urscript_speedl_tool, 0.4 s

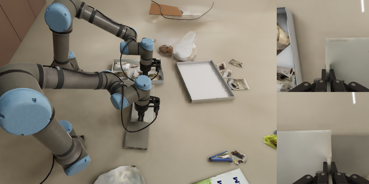R 18 857 547, 0 100 0, -9 0 -100, 9. L 47 856 854, 0 100 0, -9 0 -100, 9. Camera 977, 0 75 66, 100 0 0

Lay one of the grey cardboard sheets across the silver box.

speedl(in_tool([0.008, -0.055, 0.001, 0.00, 0.00, 0.00]), a=5) # right
rq_move(255) # right
speedl(in_tool([0.007, -0.055, 0.001, 0.00, 0.00, 0.00]), a=5) # left
rq_move(255) # left
